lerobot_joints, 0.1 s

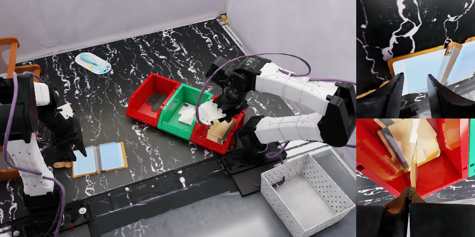R joints 34 38 34 -70 4 -76, 129 -279 103, 28 7 -96, 91 31 28, 0. L joints -13 94 48 -43 20 -5, 204 198 21, -5 -33 -94, -10 -94 33, 31. Camera -579 169 964, 63 -24 -74, -36 -93 0
{"right_j1.pos": 33.8, "right_j2.pos": 38.2, "right_j3.pos": 33.8, "right_j4.pos": -70.1, "right_j5.pos": 4.3, "right_j6.pos": -75.8, "right_grip.pos": 0, "left_j1.pos": -12.7, "left_j2.pos": 93.7, "left_j3.pos": 47.8, "left_j4.pos": -43.1, "left_j5.pos": 19.5, "left_j6.pos": -5.4, "left_grip.pos": 36}

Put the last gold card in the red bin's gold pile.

{"right_j1.pos": 33.4, "right_j2.pos": 36.6, "right_j3.pos": 29.9, "right_j4.pos": -65.4, "right_j5.pos": 4.0, "right_j6.pos": -76.5, "right_grip.pos": 0, "left_j1.pos": -12.8, "left_j2.pos": 96.5, "left_j3.pos": 47.1, "left_j4.pos": -40.0, "left_j5.pos": 19.4, "left_j6.pos": -5.9, "left_grip.pos": 35}
